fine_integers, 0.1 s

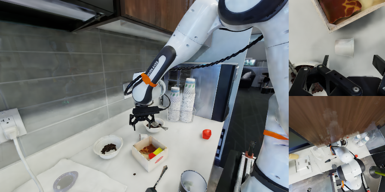R 548 59 79, 0 -1 -100, 55 83 -1, 84. Camera 108 477 485, 67 -68 -30, -71 -70 -2
54766,5905,7917,9036,30053,-103,8418

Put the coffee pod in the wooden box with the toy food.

53890,5532,8038,8817,30136,-63,8440
